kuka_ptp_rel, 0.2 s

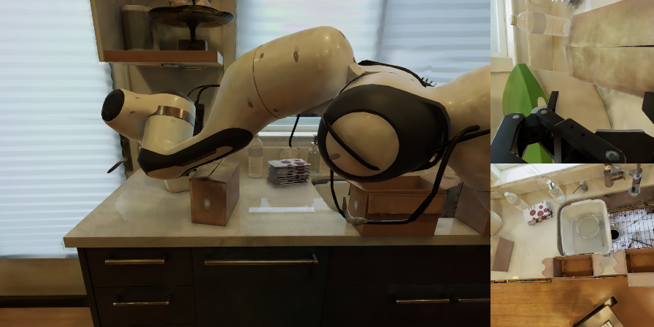R joints 33 43 -14 -64 -52 112 -2, 803 149 202, 48 -70 -53, -42 35 -84, 88. Camera 53 462 434, 79 -53 -30, -55 -83 0

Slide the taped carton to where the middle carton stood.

PTP_REL {A1 -0.91, A2 7.31, A3 -1.00, A4 7.06, A5 0.54, A6 -1.01, A7 1.00}
GRIP(87.9)
